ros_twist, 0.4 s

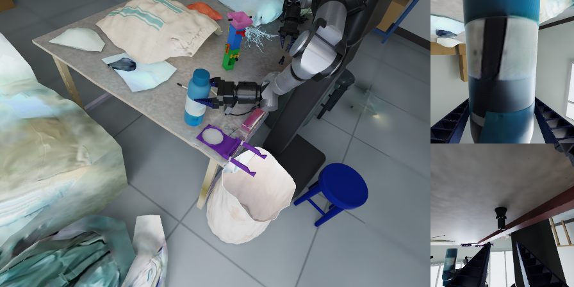R 237 -194 85, -42 56 -72, -81 -59 2, 43. L 206 614 203, 75 61 -26, -63 78 0, 88. Camera -246 1158 868, 29 -51 -81, -72 -67 17

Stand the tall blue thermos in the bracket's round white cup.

right_twist: {linear: {x: 0.000, y: 0.000, z: 0.000}, angular: {x: 0.00, y: 0.00, z: 0.00}}
right_gripper: {position: 0.042}
left_twist: {linear: {x: -0.115, y: -0.016, z: 0.013}, angular: {x: 0.00, y: 0.00, z: 0.00}}
left_gripper: {position: 0.047}
